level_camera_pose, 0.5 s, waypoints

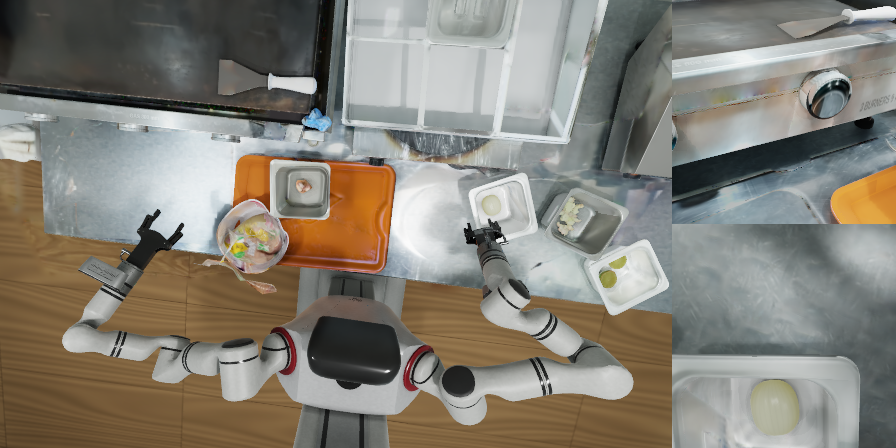R 323 1035 -201, 12 96 25, -94 19 -28, 46. L -496 956 -183, 40 58 71, 87 0 -49, 63. Camera 1169, -6 98 -19, 100 6 0
R581759200512596525406519472046 L376739204540558571587500451063

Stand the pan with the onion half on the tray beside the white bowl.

R583773204511596525405518473046
